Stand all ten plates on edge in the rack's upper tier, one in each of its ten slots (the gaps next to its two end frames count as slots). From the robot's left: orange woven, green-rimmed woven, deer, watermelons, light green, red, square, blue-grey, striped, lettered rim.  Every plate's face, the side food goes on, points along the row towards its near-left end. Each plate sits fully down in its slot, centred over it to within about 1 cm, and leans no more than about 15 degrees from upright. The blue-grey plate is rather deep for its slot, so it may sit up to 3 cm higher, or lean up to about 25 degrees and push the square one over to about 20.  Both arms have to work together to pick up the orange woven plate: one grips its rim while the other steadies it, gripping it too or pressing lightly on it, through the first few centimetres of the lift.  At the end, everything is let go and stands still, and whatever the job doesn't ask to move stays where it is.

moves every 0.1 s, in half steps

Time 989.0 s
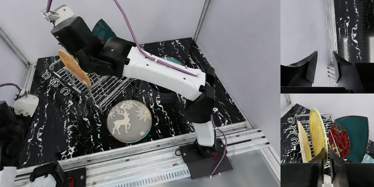C555 R449588361453528584580474554006 L382631307444554562574567508035

R521466476509502506495
R523460476509502508495
R524460474511502506495
R522462474511502506495
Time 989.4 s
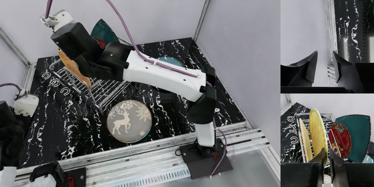C555 R448590359453527584580472554006 L382631307444554562574567508035

R522464474509502506495
R520464473509502506495
R520464473509502506495
R520464473509502506495
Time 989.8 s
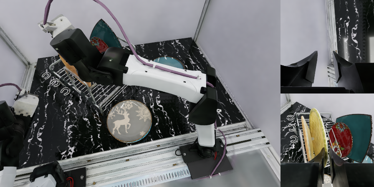C555 R448591357453526584579469553006 L382631307444554562574567508035

R520464471509502506495
R518462471511500506495
R518462473511500506495
R518462473511500506495
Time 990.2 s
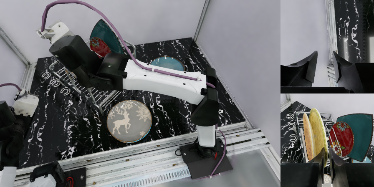C555 R447593355453525585578466553006 L382631307444554562574567508035

R514460470509500506495
R514460470509500508495
R513462468509498508495
R511466467509498506495
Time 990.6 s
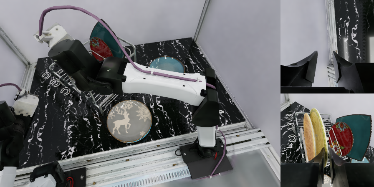C555 R447593354454522586578463551006 L382631307444554562574567508035

R509466467507496506495
R507466465507496506495
R506468462507494506495
R505472464507494507495
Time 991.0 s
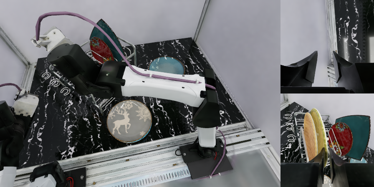C555 R447593352454520587577460550006 L382631307444554562574567508035

R504474462507494506495
R502474460507494506495
R502472462505494505495
R502476462503494507495
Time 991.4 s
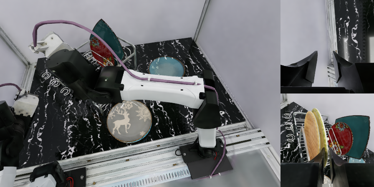C555 R447593351455518587576457548006 L382631307444554562574567508035

R499482463503494507495
R499484465501494506495
R497490467501494506495
R496492469499494506495
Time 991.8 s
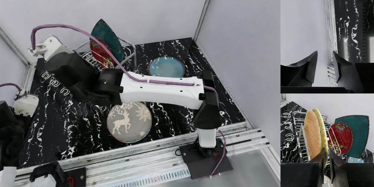C555 R447594350456517588576456547006 L382631307444554562574567508035

R496496471498494508495
R494500470499496506495
R493506472497496505495
R491506472497496505495
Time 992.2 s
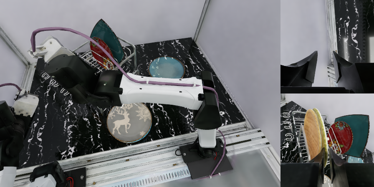C555 R447594349456517588576455546006 L382631307444554562574567508035

R489510475497498504495
R486516477
R486518479498500502495
R484522480
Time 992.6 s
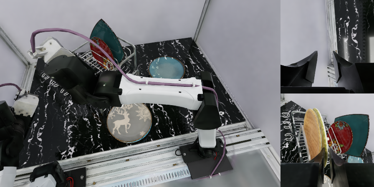C555 R446595349457517589577455546006 L382631307444554562574567508035

R481526484496498501495
R483522484
R482522486493494503495
R480526490493492503495
R479530492493492503495
R480532496493490503495
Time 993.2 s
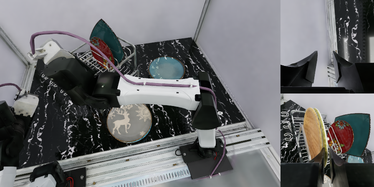C555 R446596350458517589577454545006 L382631307444554562574567508035

R480536498491488502495
R480538498491488502495
R482538496490486500495
R484540499490484500495
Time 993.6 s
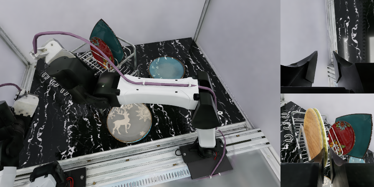C555 R445597351457516589577456546006 L382631307444554562574567508035

R486540497488484500495
R493534496490486500495
R499528496490488500495
R505524497490492500495
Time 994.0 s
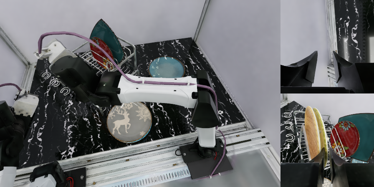C555 R444600353454517587576458549006 L382631307444554562574567508035

R505520497490492500495
R508518500489494502495
R510518502489494502495
R513514505487496503495
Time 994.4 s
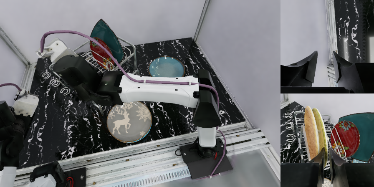C555 R445600354453518587577459550006 L382631307444554562574567508035

R515512507489498504495
R517510508489500502495
R519508508489500504495
R522504511489502504495
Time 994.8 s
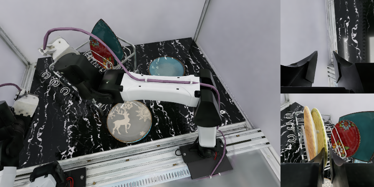C555 R445600355453518586577462551006 L382631307444554562574567508035

R524504511489504502495
R526502511491504504495
R528498514491506502495
R530498514491506502495
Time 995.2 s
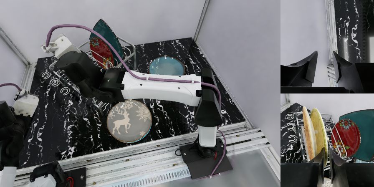C555 R446600355453519586579465551006 L382631307444554562574567508035

R533500517492506500495
R535504519492506498495
R533510517493506494495
R534516515494506491495
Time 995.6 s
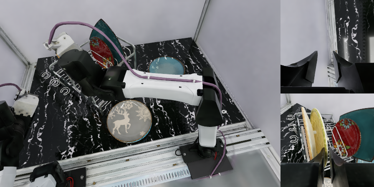C555 R446600356452520586580468552006 L382631307444554562574567508035

R532520513494506489495
R532520513495506487495
R532520513495506487495
R532518513495506487495
R532518513495506487495
R532518513495506487495
R532518513495506487495
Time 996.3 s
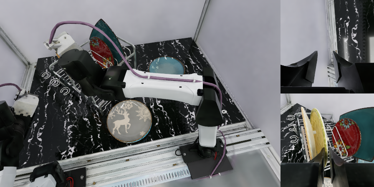C555 R446600356452520586580469552006 L382631307444554562574567508035

R532518513495506487495
R530518512497506487495
R530518512497506485495
R530518512497506485495
R531504508498506489495
R534488505499508494495
R532488504501508494523
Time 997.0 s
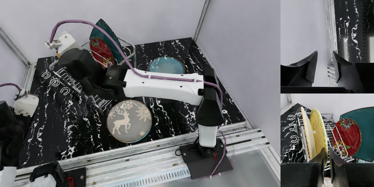C555 R446600356452521585580470552006 L382631307444554562574567508035

R530490504499508494523
R531486496499508494521
R528482483501504496500
R530466455
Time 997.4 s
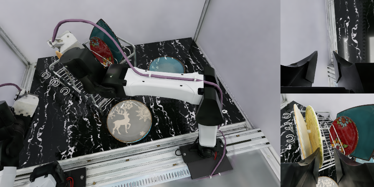C555 R449601358455522587581468550028 L382631307444554562574567508035

R536454436
R545442417498502498500
R550436404497502495500
R545448417497502495500
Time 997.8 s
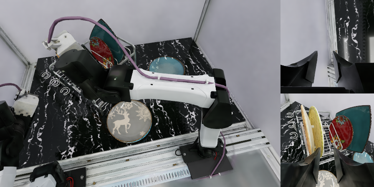C555 R452594348454521586580468550028 L382631307444554562574567508035

R564478438490502498500
R585510454484502499500
R599530465480500500500
R599548475477498503500
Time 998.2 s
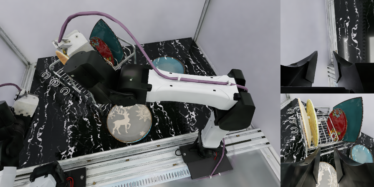C555 R462592343455525586581472551028 L382631307444554562574567508035

R587560485474496507500
R577574491472494507500
R550562494478494506500
R548562495476494507500
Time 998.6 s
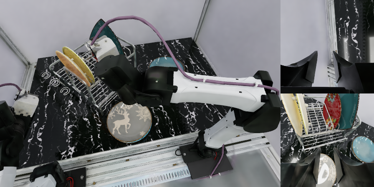C555 R474600343454532583582479554028 L382631307444554562574567508035

R546560495475492511500
R557570499471492514500
R544550497477492514500
R540546494472490517500
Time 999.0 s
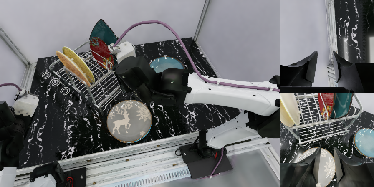C555 R484608346452538579582489556028 L382631307444554562574567508035

R537552491469488520500
R544566495466488518500
R554572497461488519500
R549566492458486524500
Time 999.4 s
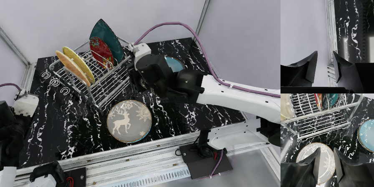C555 R493616348448544573582504557028 L382631307444554562574567508035

R533558486463486521500
R534562484459484522500
R530562482456480526500
R520554480463482521500
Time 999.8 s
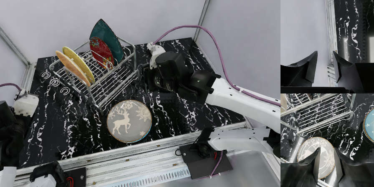C555 R503624351443550565581522555028 L382631307444554562574567508035

R525554479461482523500
R519552475458478526500
R531564478451478529500
R542572484447480530500
